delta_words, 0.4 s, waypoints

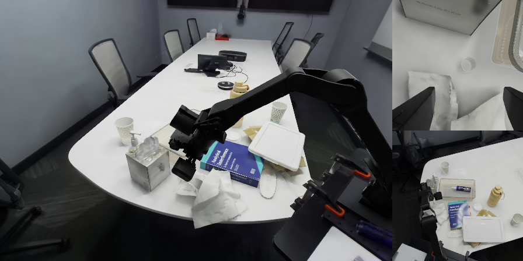R -20 464 479, -35 89 30, 38 -16 91, 49. Camera 602, 2 57 82, 100 -3 0

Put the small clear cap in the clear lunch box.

R right 7 down 3 near 14 tipnear 2 cw 1 tipright 2 open 1
